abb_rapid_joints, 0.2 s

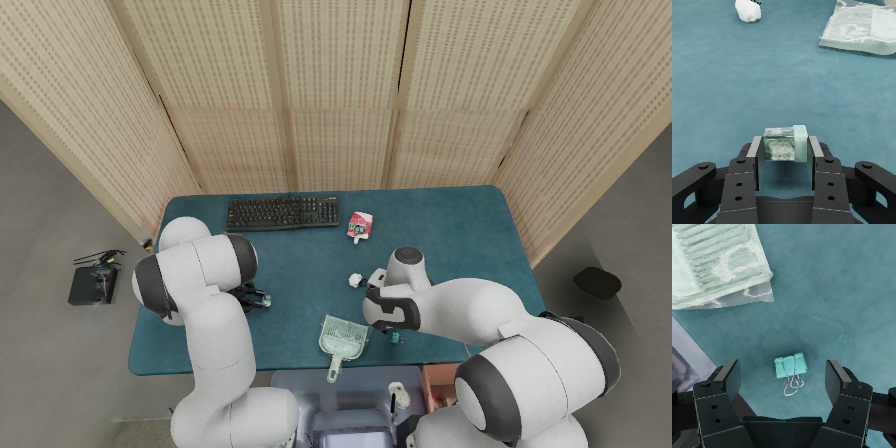R joints 14 -7 9 -160 9 145 -88, 310 -114 92, -16 1 -99, 83 -53 -14, 58. L joints 7 30 27 -134 -62 101 122, 385 314 41, 7 -85 -53, -99 -10 2, 29. Camera -89 45 1193, 57 2 -82, 5 -100 1
T_ROB_R: MoveAbsJ [13.8,-7.1,8.7,-160.4,8.8,144.6,-88.0], vmax, fine, tool0;
T_ROB_R: g_MoveTo 58.2;
T_ROB_L: MoveAbsJ [7.1,30.4,27.1,-133.5,-62.1,101.3,121.9], vmax, fine, tool0;
T_ROB_L: g_MoveTo 29.1;

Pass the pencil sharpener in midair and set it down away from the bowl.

T_ROB_R: MoveAbsJ [14.5,-11.0,9.1,-167.2,6.3,151.9,-93.2], vmax, fine, tool0;
T_ROB_L: MoveAbsJ [8.4,33.0,25.6,-131.8,-64.1,100.3,124.2], vmax, fine, tool0;
T_ROB_L: g_MoveTo 0.0;
